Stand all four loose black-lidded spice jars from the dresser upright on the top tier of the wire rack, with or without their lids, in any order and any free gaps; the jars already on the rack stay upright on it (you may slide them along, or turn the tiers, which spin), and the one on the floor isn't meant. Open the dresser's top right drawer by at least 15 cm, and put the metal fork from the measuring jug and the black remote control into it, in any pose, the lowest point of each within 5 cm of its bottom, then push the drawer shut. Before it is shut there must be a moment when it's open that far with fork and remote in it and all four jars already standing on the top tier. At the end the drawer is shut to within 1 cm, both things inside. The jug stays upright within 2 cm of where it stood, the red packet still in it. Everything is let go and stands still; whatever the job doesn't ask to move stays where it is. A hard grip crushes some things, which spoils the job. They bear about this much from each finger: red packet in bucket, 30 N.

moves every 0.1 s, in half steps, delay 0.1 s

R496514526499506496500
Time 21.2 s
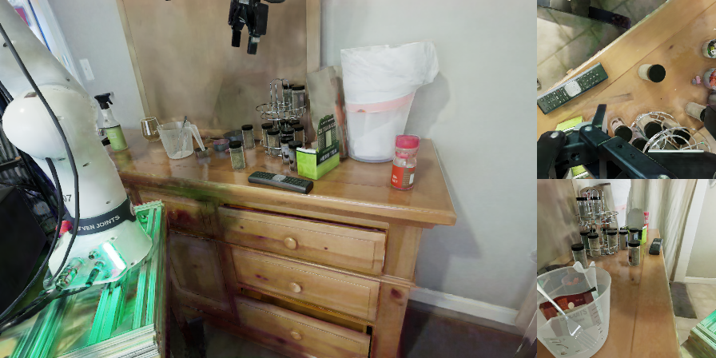C527 R481505431474596511453477585087e394440369

R493528551496512493500
R493528551496512493500
R488534563496514491494
R490538571497518490494
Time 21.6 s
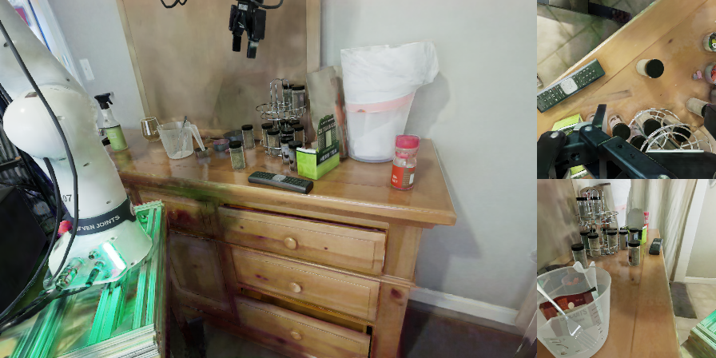C527 R481509436476597510455480587087e394440369

R490544579497520488500
R489536563497516490500
R489536567497518490500
R489538569497520490500
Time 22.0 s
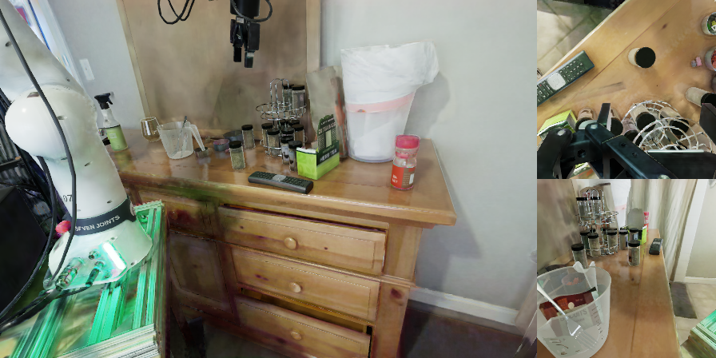C527 R479514446482598510461484590081e394440371

R490542579497522488500
R491536562497518490500
R492538564495518489494
R495540567495518489494
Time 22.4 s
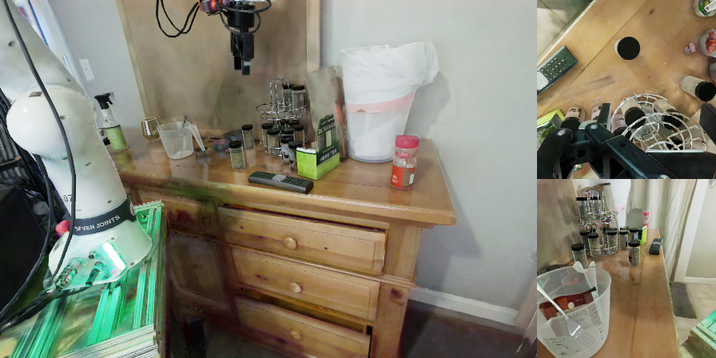C527 R477520457488599510468486594080e395440373

R495544576494520485495
R497536559493516489500
R497538561493516487500
R501538566495518487500
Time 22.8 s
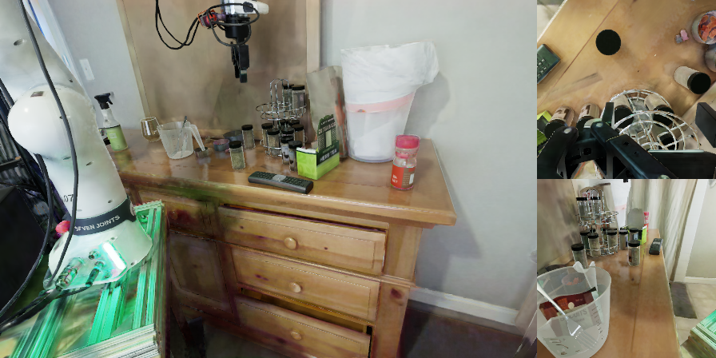C527 R475525466493599509474489596075e397440376

R499542577494520485500
R498534565495516489500
R499534568495518489494
R501534574495518489494
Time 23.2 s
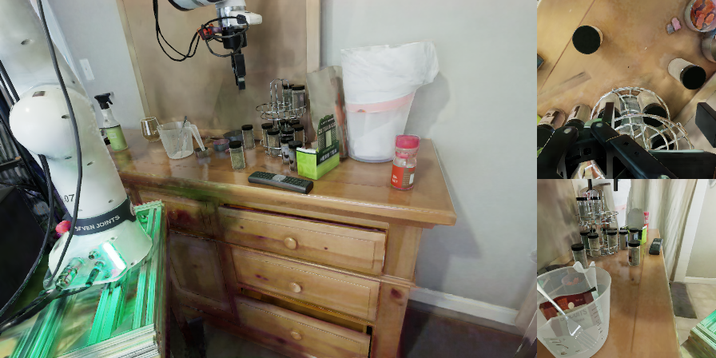C527 R473532475499600507481493598075e400441380

R501538584495520487500
R502530572495516489500
R502538572495518489500
R503544574495520489500
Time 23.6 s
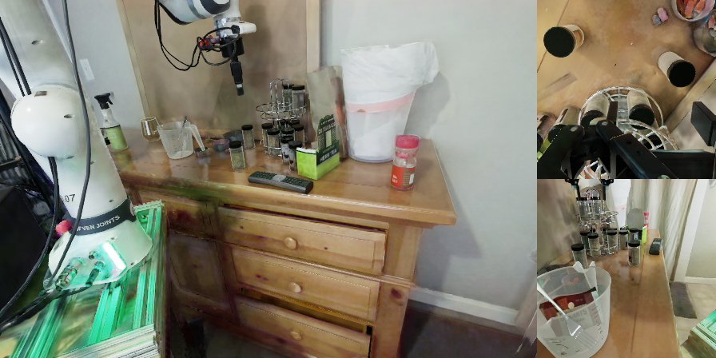C527 R472538486506600504490497599068e406442385

R502552580496522486500
R501542568497518490500
R503552559498514492495
R507556550498510494495
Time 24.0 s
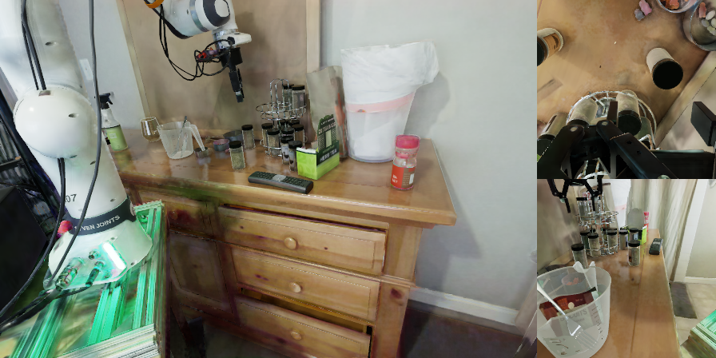C527 R470544494511599501497499600068e412444391

R507558544499508496500
R506556540501506496500
R507542533
R507532525
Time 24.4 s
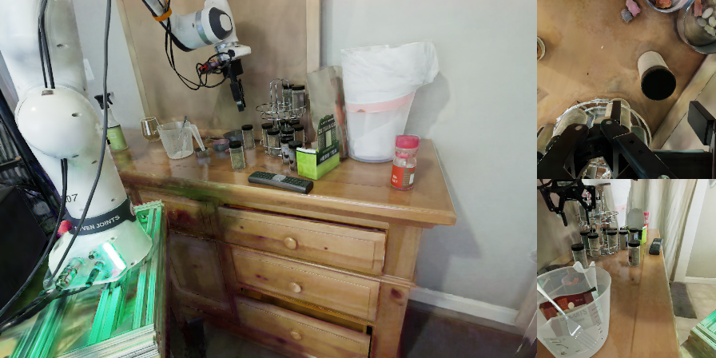C527 R470554499513599499501500600063e418447396

R507524519
R508520514
R509518512
R509518510
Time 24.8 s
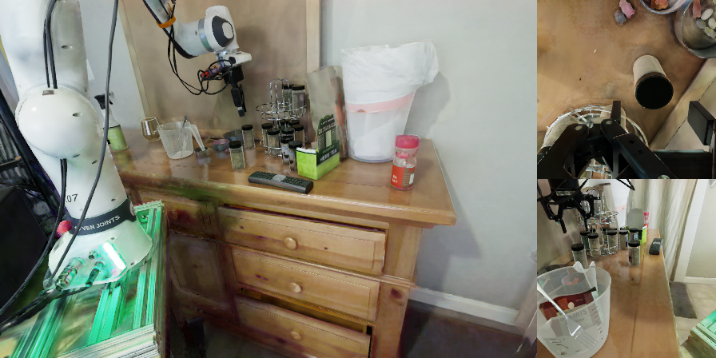C527 R470559501513599500502500600063e421448399

R508518508
R508520508
R508518506
R508512506
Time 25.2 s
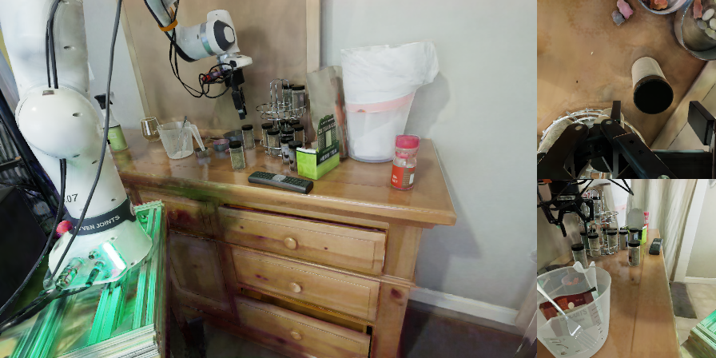C527 R470562502512599500502500600063e422449400

R507506504
R507502504
R507500504
R507498502
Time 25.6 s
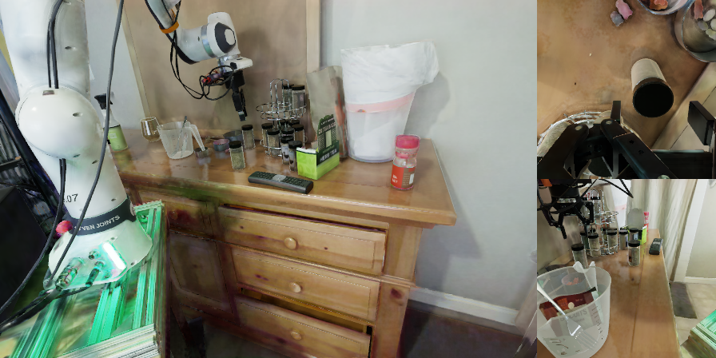C527 R470563502512599500502500600063e423450400

R505500503
R504500501
hold
hold
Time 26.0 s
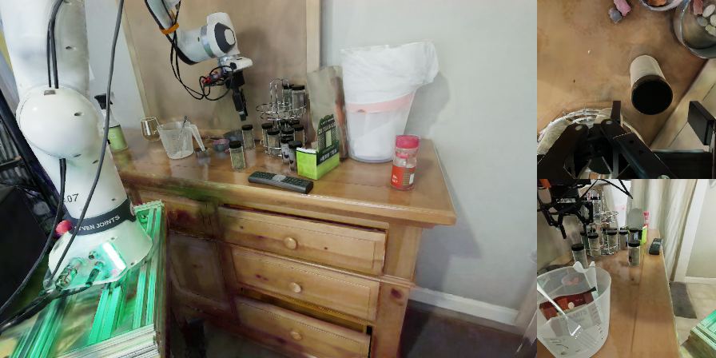C527 R471563502514599500502500600063e422450400

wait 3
R501506502
R501512502
R502516501
R502520501
R502522501
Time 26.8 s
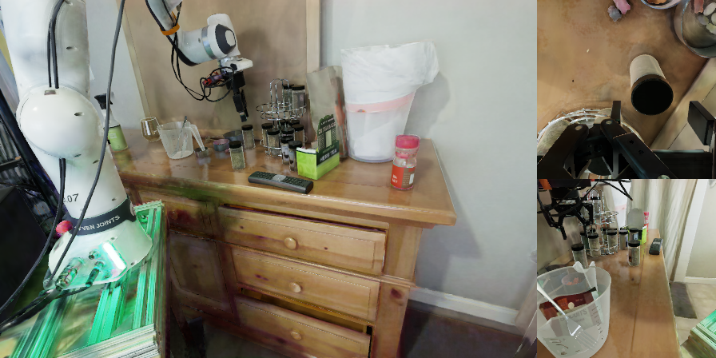C527 R471564502514599500503500600063e423450401

R502522501
R502520501
R502520499
R500520500
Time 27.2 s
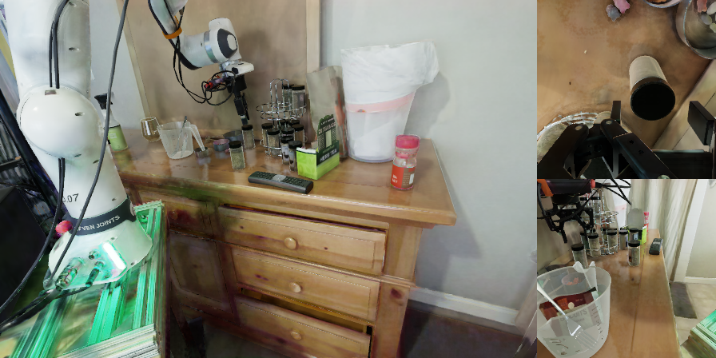C527 R472567503514599500502500600063e424451402

R500520500
R500520500
R499520498
R499522498
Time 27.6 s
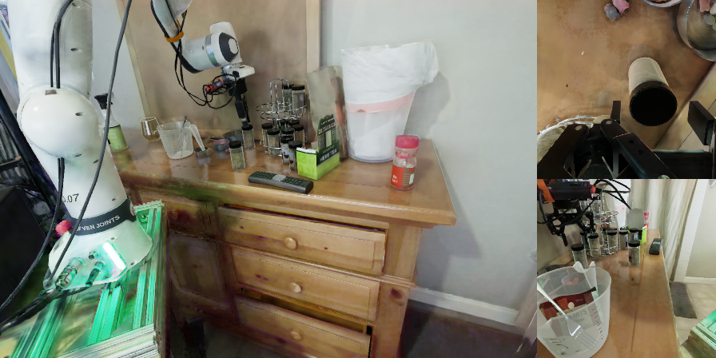C527 R472570503514599500502500600063e426452403

R499522498
R499518498
R499518496
R499518496
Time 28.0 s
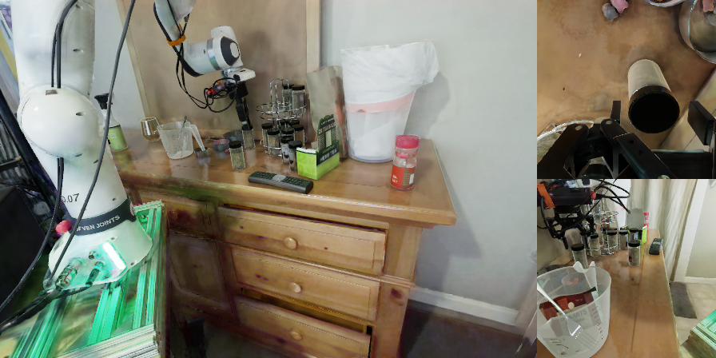C527 R472573503514599500502500600063e427453404

R499520496
R499522496
R497522497
R497520497
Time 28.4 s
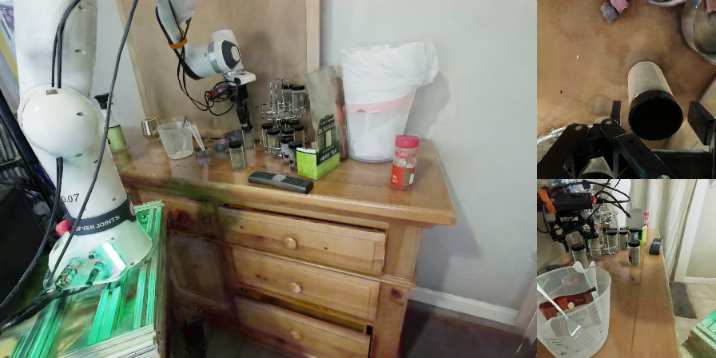C527 R472576503514599500502500600063e428454405

R497514497
R499508496
R498502494
R498500494
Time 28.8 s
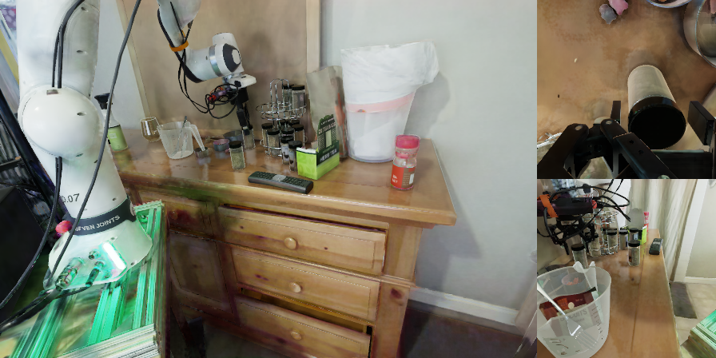C527 R472578503514599500502500600063e428455406

R498500494
R499498496
R499498496
R499496496
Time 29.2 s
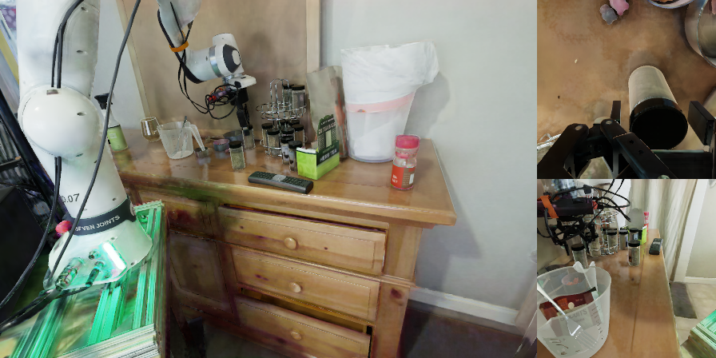C527 R472578503514599500503500600063e428455406

R499496496
R499496496
R499496498
R499496498
R499496498
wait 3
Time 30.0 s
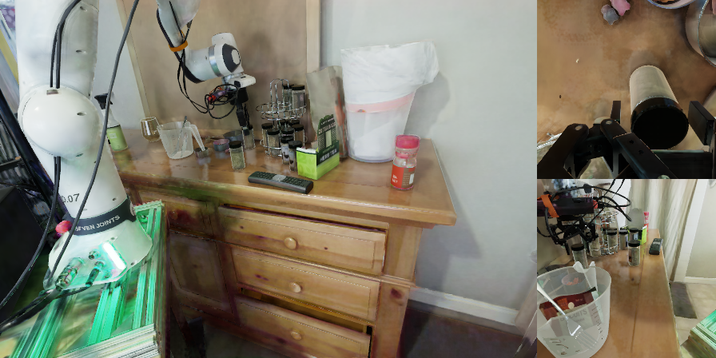C527 R472578503514599500502500600063e428454406

hold
hold
R500500500498500501460
R500500500498500501460
R500500500498500501460
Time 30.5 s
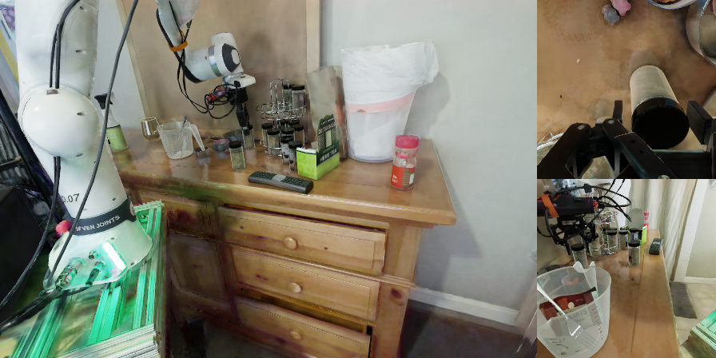C527 R472578503514599500502500600055e428454405

R500500500498500501460
R500502500498500501460
R500502500498500501460
R500502500498500501460
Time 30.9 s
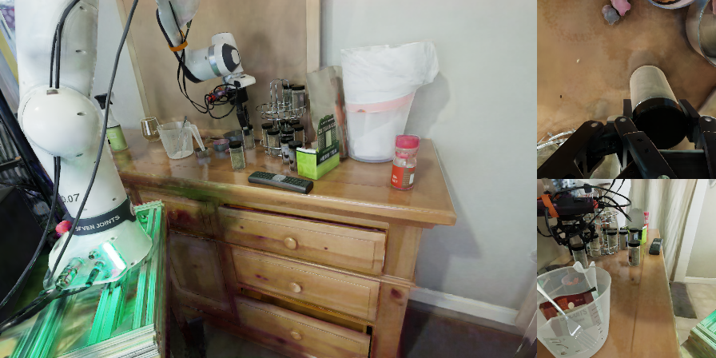C527 R472577503514599500502500600045e428454405

hold
hold
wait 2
R502470501
R502440501
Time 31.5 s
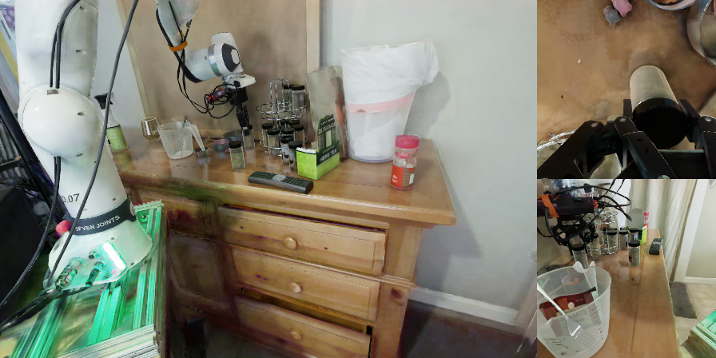C527 R472577502514599499502501600045e428454405

R503394503
R501358504
R501344502503512503490
R502346499503526503490
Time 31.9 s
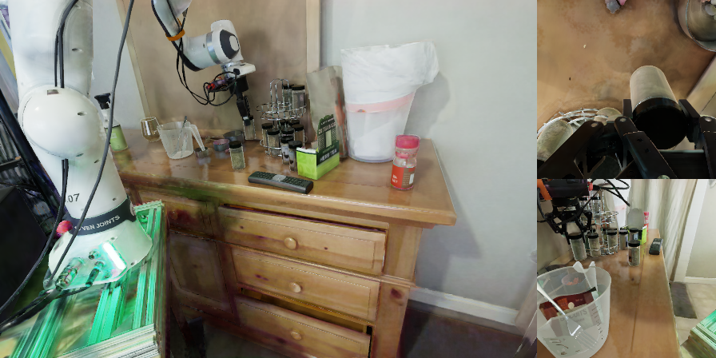C527 R474565503516599497505502600045e425452403

R508358498503538505490
R512370499505546505490
R519382501505550505490
R523388502505554505490
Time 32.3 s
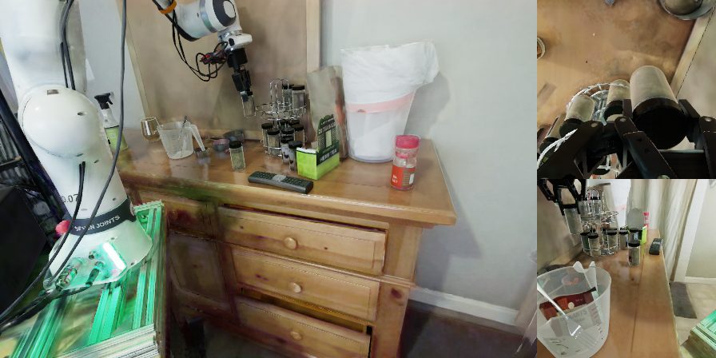C527 R476543502516599495524501597045e420448399

R543404491503546505490
R559420482504540507490
R568454476504524507490
R564482477506514507490
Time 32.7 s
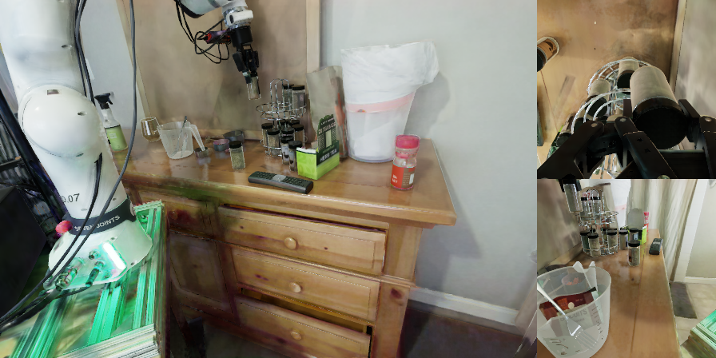C527 R484528498516598491545501589045e420448398

R553502482506506507490
R542512487504502509490
R531510494506498509490
R523514502506494509490
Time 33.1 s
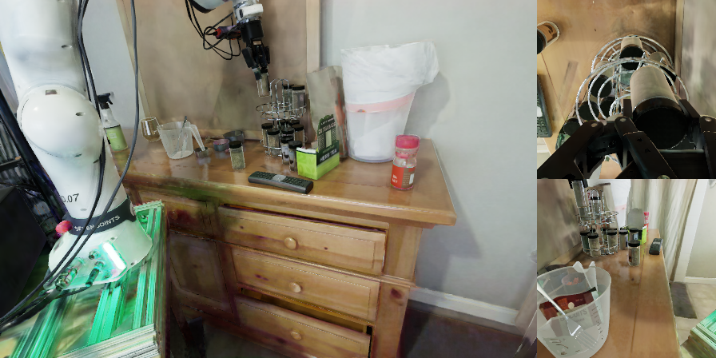C527 R493527493515598490551501586045e421448397

R515518509506494507490
R509520512508494506490
R508522514508494506490
R509524512508494506490
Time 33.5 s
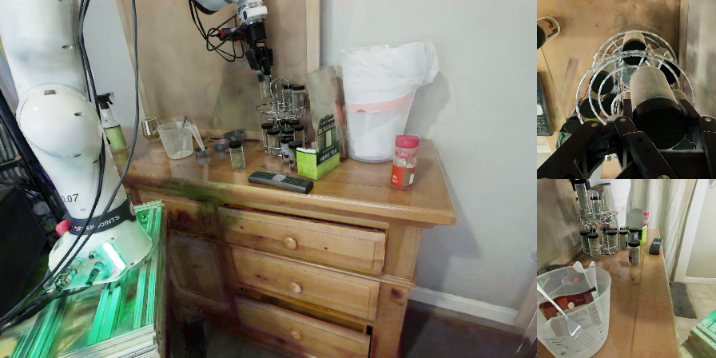C527 R494529491514598489552502586045e423449398

R511524512510494506490
R511522512509494504490
R509518512509494504490
R507512513509492504490
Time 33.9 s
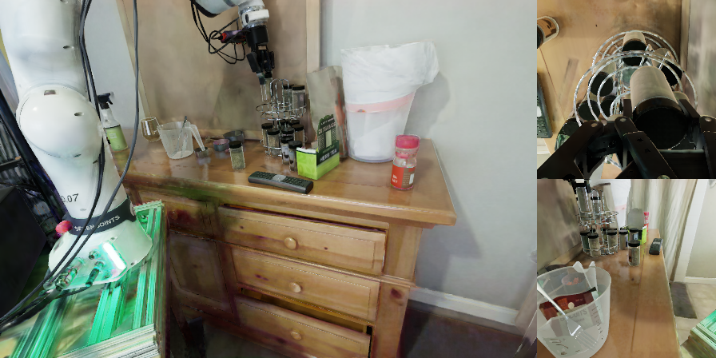C527 R495531491513598489552503585045e423449398

R505508513509492504490
R505508513509494504490
R505508513509494504490
R504508509507494504490
